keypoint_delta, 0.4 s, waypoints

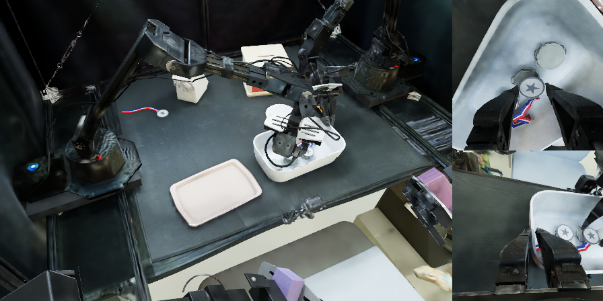R 296 608 671, 27 51 -81, -88 -20 -42, 5. L 177 644 590, -2 100 1, -91 -2 42, 38. Camera 680, 0 73 68, 100 0 0

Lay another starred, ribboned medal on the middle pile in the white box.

R500500500496499498504501502 L500497501515501495492500506
